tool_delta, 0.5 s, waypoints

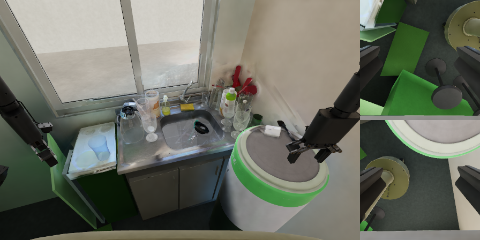R 414 473 338, 1 100 -1, 100 -1 3, 78. L -427 465 344, 0 100 -1, 75 -1 -66, 78. Base. Head 0 41. Camera 853, 0 66 75, 100 -1 0

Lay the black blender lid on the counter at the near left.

R500500500500500500500 L500500500500500500500 B524500514
